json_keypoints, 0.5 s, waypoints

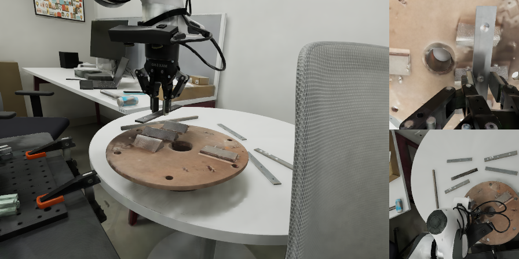R 387 -45 160, -1 -2 -100, -53 85 -1, 22. Camera 150 -499 298, 57 75 -34, 81 -58 9
{"arm": {"points": [388.4, -42.7, 280.1, 398.3, -62.7, 160.4, 376.2, -27.3, 159.9]}}

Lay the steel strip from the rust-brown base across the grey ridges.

{"arm": {"points": [398.7, -36.8, 256.9, 404.1, -44.5, 136.8, 392.9, -27.9, 136.9]}}
